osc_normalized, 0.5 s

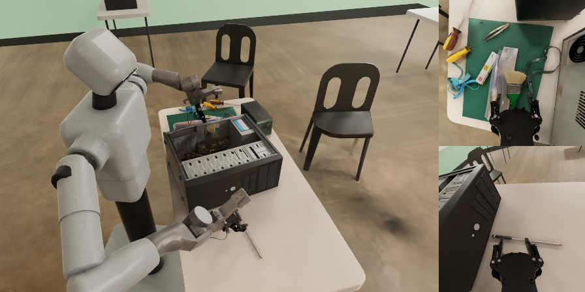R 437 -82 73, 49 60 -64, 60 -76 -25, 59. L 207 524 75, 18 21 -96, 51 -86 -9, 70. Camera 440 -727 959, -9 76 -64, 99 11 -1

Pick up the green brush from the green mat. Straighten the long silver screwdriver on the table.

[-0.002, -0.001, -0.006, -0.005, -0.004, -0.001, -0.67, 0.000, 0.000, 0.000, 0.000, 0.000, 0.000, -1.00]
